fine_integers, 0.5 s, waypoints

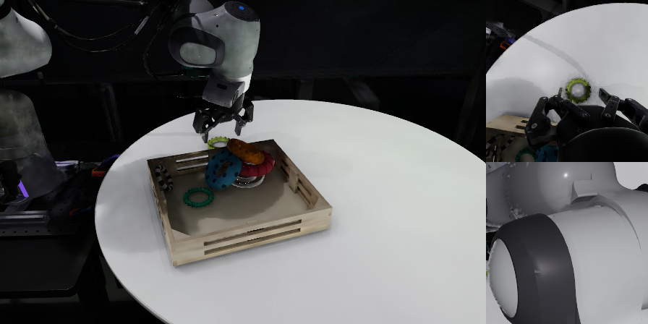R 486 57 24, -15 28 -95, 90 43 -1, 89. Camera 518 -846 508, 2 85 -53, 100 -3 0
48633,5744,2446,-15209,-24139,-2367,8858

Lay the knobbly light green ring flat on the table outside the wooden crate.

48367,5557,11488,-15378,-24169,-2297,8823
